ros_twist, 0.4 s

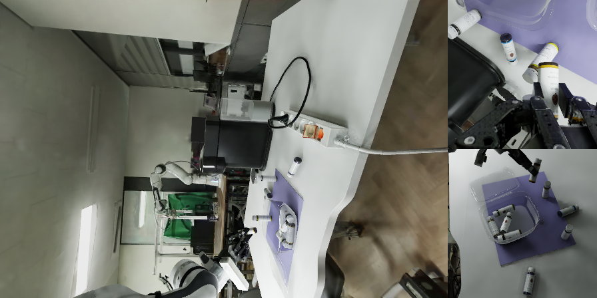R 649 196 107, 69 -30 -66, -17 81 -56, 23. Camera 50 -497 308, 88 47 -10, -7 -9 -99

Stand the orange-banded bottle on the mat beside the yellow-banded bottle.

twist: {linear: {x: 0.036, y: 0.089, z: -0.090}, angular: {x: 0.79, y: -0.59, z: -0.76}}
gripper: {position: 0.000}
